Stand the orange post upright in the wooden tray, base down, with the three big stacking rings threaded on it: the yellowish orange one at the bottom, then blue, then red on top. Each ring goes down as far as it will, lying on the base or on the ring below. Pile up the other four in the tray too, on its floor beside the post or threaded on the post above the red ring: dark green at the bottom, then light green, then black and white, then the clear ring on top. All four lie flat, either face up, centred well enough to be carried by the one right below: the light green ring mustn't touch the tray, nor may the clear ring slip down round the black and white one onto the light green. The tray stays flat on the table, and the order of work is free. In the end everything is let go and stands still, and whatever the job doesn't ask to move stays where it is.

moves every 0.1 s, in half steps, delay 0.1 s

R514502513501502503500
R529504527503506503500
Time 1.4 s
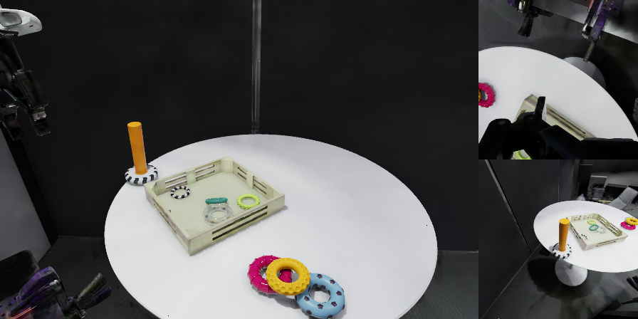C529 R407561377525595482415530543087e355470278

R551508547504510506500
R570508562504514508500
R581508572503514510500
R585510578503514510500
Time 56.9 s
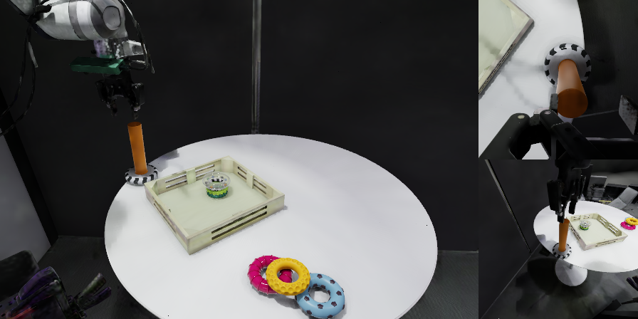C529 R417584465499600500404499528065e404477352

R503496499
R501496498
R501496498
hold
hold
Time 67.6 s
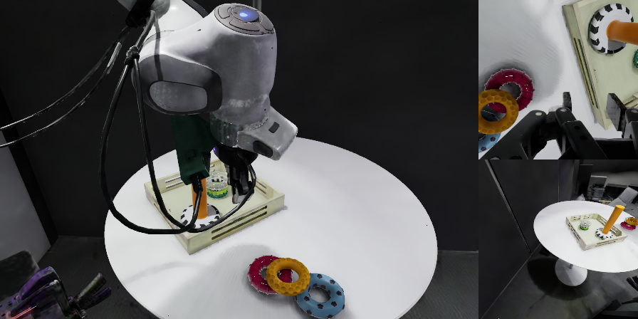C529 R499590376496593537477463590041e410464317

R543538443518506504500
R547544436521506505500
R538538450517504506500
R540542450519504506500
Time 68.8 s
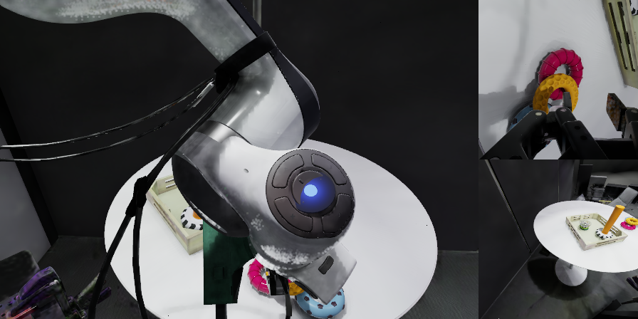C529 R514605350500579561496439579041e428472311

R541544472518502502500
R539540478516500501500
R535536478515500501500
R532532481513498500500
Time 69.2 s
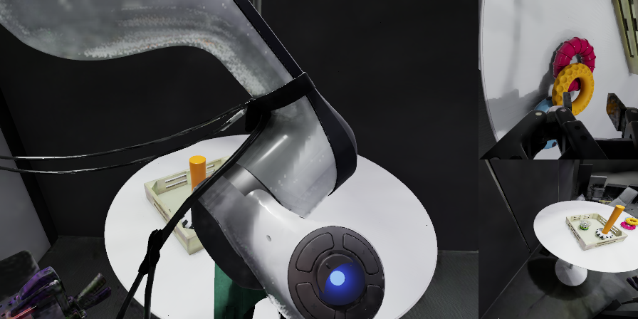C529 R518610344501575566501434575041e434476308

R526528486511498499500
R523526495508496501500
R518528504506496500500
R516528510504496499500
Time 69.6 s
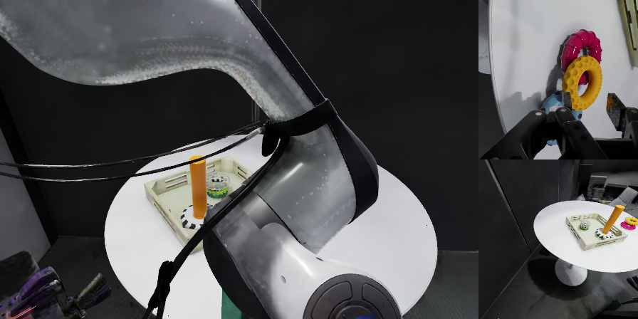C529 R521613342502572569503431572041e438479307

R513530511504494499500
R513526513504494499500
R511522512505494498500
R511518510503494497500
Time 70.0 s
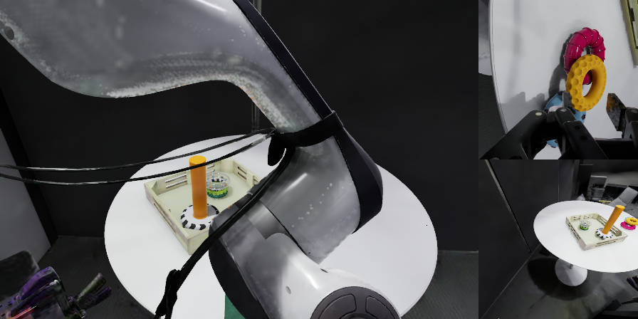C529 R522615342502572570504430572041e440481307

R509514510503494497500
R510512508503494499500
R508512507503494499500
R508512507503494499500
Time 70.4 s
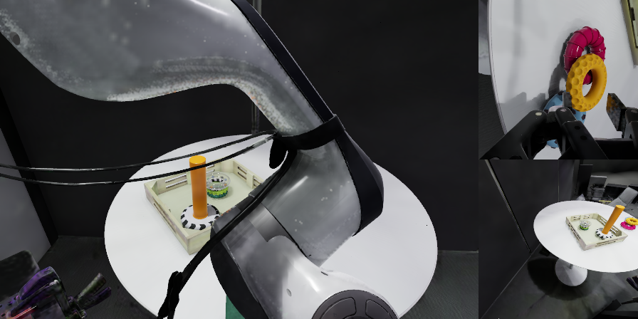C529 R522616343502571570504430571041e441481307

R506512506
R505510504
R502506501
hold
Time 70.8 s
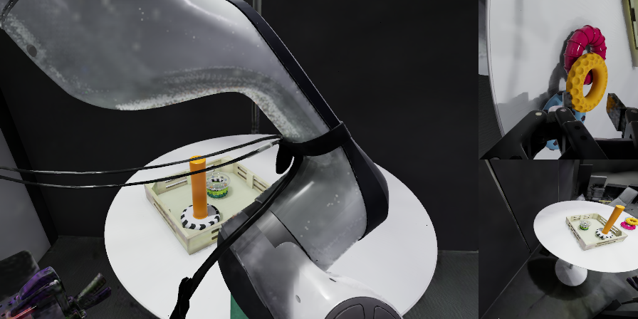C529 R523617344501571571502429571041e442483307

hold
R499496497
R499496497
R498496499
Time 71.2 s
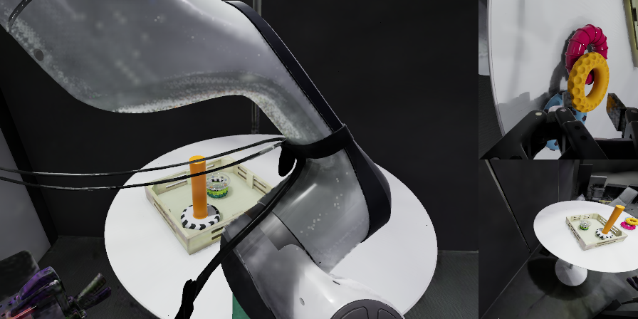C529 R523618344501571571501429571041e443484307

R498496499
R498496499
R498496499
R498496499
R497496501
R503508510
R507518517
R511530525
R514538528
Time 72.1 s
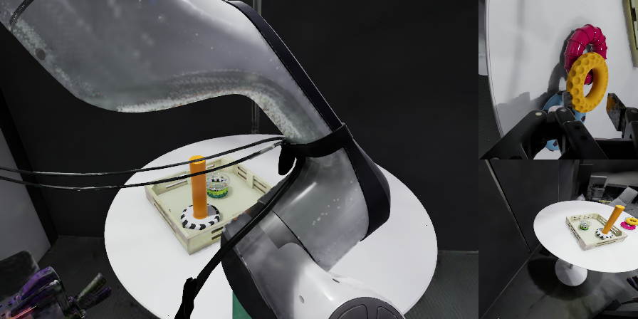C529 R523618345501570571501429570041e443484308

R514538522
R514540520
R515538518
R513538517
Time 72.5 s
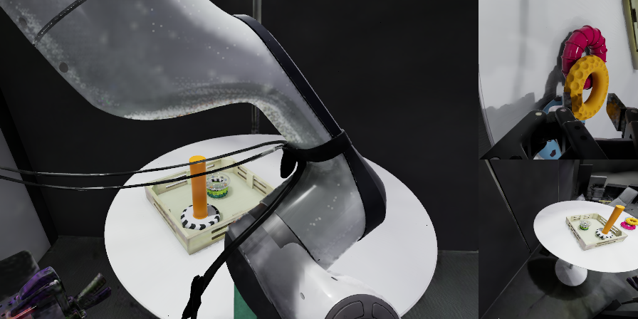C529 R523620348499570572502428570041e445486309

R514534515
R513534513
R513532513
R513532513
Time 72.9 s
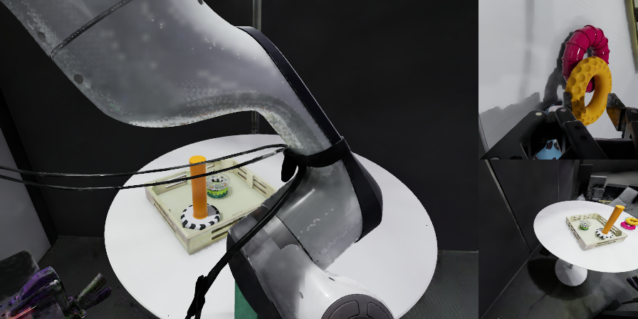C529 R523623350499570572502428570041e446487310

R513532513
R514528509
R513524506
R514522503
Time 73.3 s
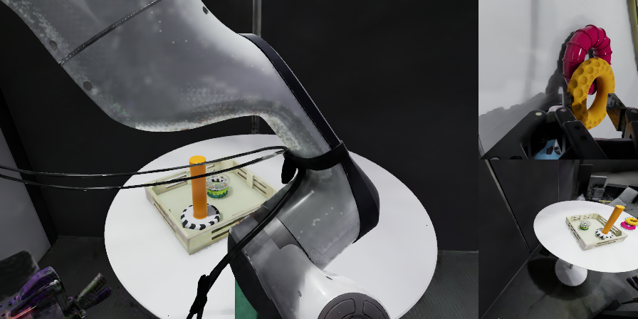C529 R523624352499570572502428570041e447488310

R512520502
R512520502
R512520502
R509516503
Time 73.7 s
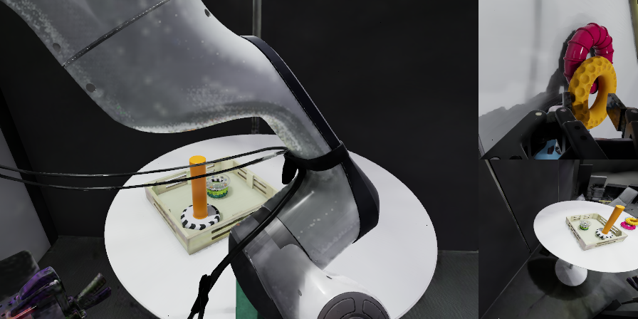C529 R524625352500570571502429570041e447489310

R506512500
R504506499
R503500497
R501496496
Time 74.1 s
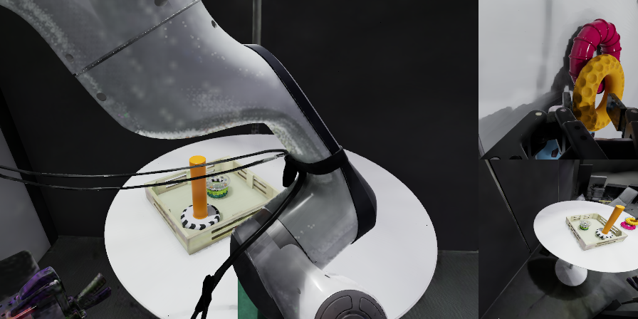C529 R525627353501571570501430571041e448490311

R499494496
R499496497
R496496501
R495496502
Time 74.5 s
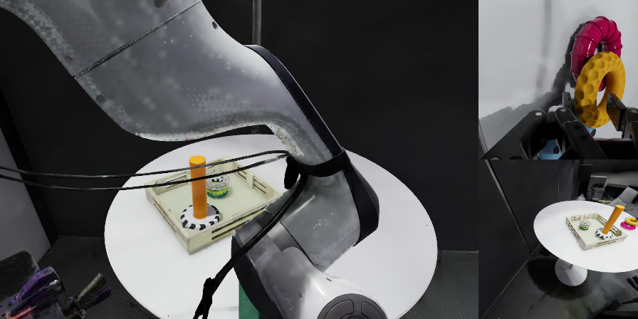C529 R525627352501571571501429571041e448490310

R495496502
R496496501
R496498499
R496498499
R497500497500500500494
R496502492500500500494
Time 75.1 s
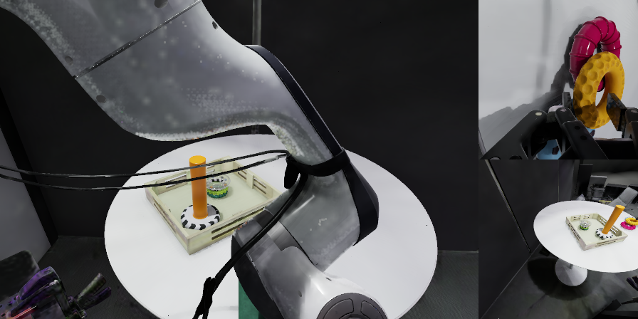C529 R525627352501571571501429571041e448490310

R496502492500500500495
R496502494
R495504496500500500464
R494504498500500500464
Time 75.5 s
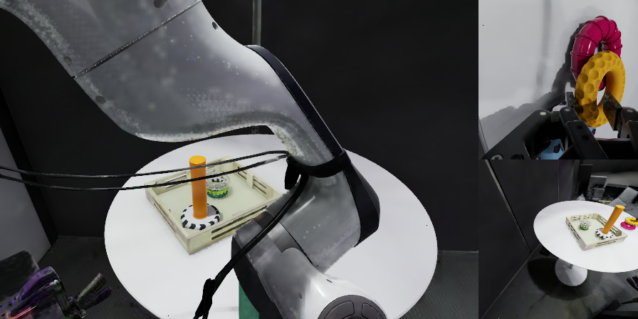C529 R525627352501571571501429571034e448490310

R494504498500500500466
R496502499500500500476
R498502499500500500483
R498502499500500500483
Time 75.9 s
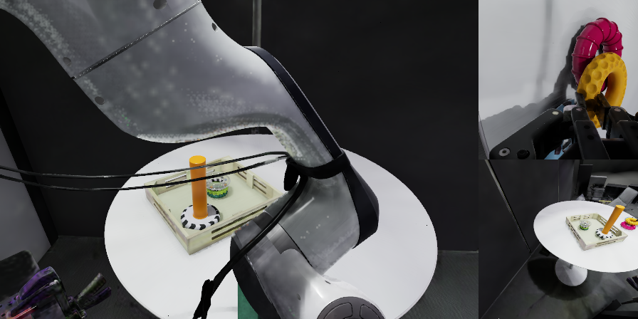C529 R525628352501571571501429571016e448490310

R500480500500500500483
R500460500
R497436503500496500490
R491416508499494502490
R479408518499480504490
R468406527498466506490
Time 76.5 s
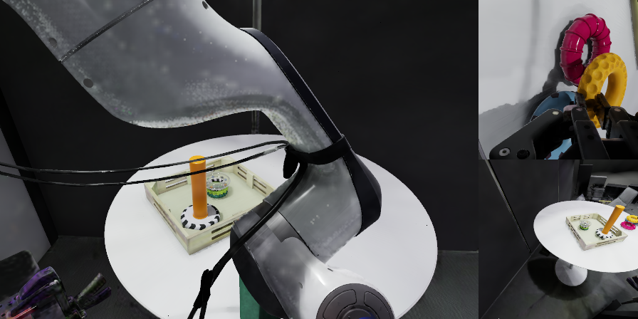C529 R526621352501570571498429570016e446487310

R460408537498456506490
R459412541498450506490
R462414544496446507490
R465416545494446506490
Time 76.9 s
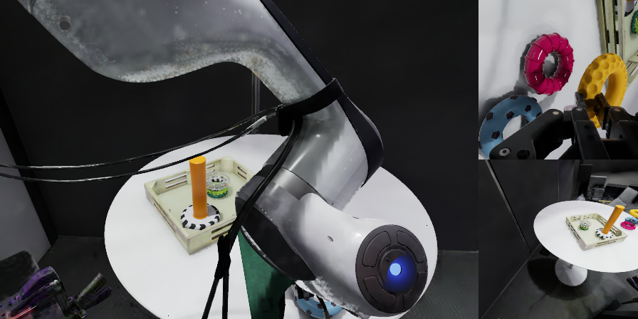C529 R520609358486569571482428567016e441482310

R470418545494446506490
R470418545494446504490
R471420543492444504490
R471420541492444504490
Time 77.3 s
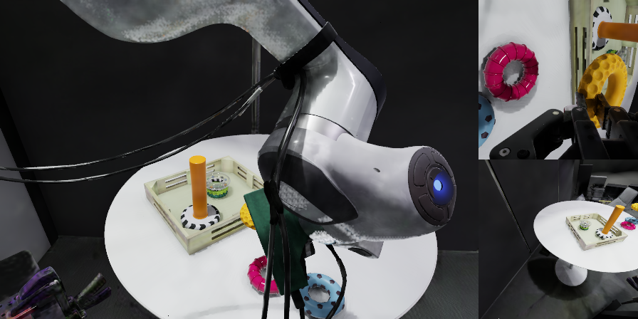C529 R515597366467568565464427558016e440481312

R470428545492444504490
R469436547493444502490
R467452552493442502490
R466468556494442500490
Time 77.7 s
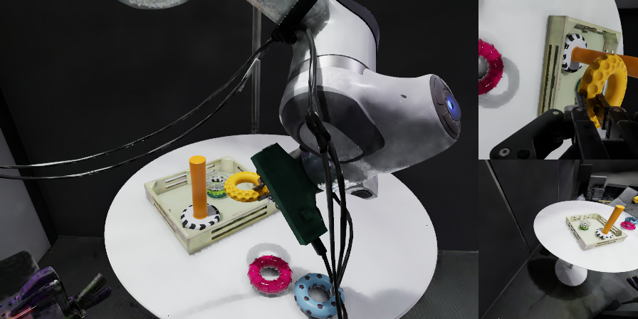C529 R508585373450568553450427547016e439481315

R466484562494440500490
R465496566494440500490
R464502568494440500490
R466502569494440500490
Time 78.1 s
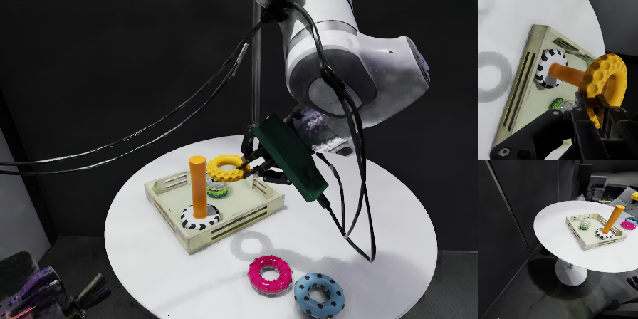C529 R500580384438569537438427530016e441484321

R468502567494440500490
R471500566494442498490
R473500567494442498490
R473500567494442498490
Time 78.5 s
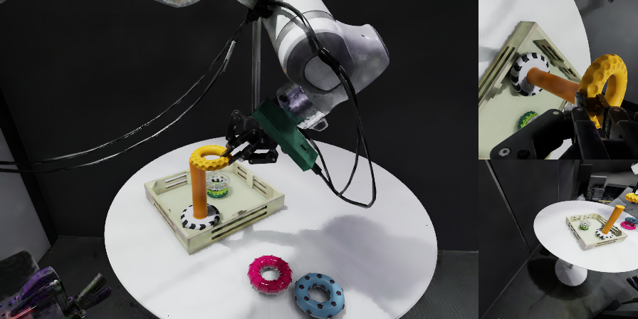C529 R492579396430569518432428511016e443490329

R489502545494458498490
R493504540494462498490
R497504533494466498490
R498502531494466498490
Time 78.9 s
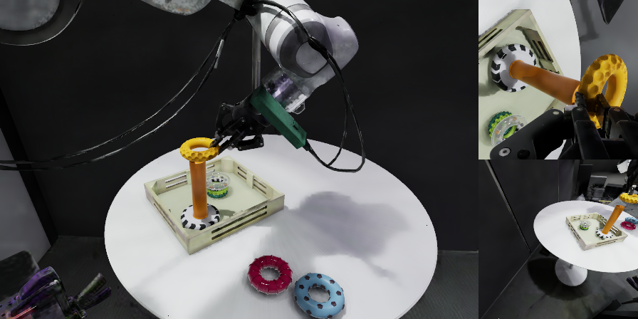C529 R486579405427569502431428495016e445496337

R502502526493474496490
R502506524493476496490
R504508518493478496490
R506510515493478496490
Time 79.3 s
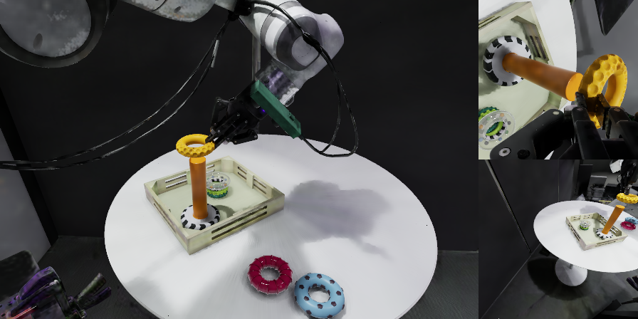C529 R483578410428569493432428486016e446501342

R507510511493482496490
R508514507493488496490
R512518502492492497490
R513520498492496497490
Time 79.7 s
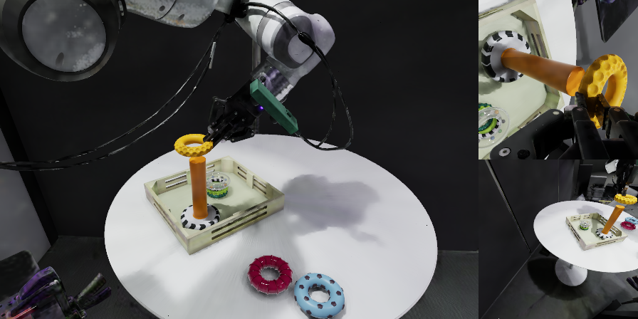C529 R482579413429569488433428481016e446505345

R514522496492496497490
R512518496493496496490
R512512496493496496490
R512506496493496496490
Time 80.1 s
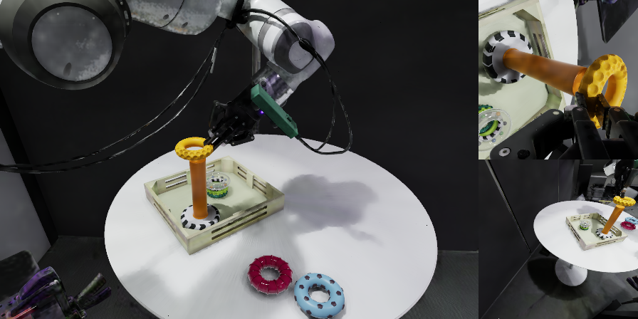C529 R482582413428568487434427480016e447507346

R511504498494496494490
R512504496494496494490
R510504495493498496490
R508504496495498496490
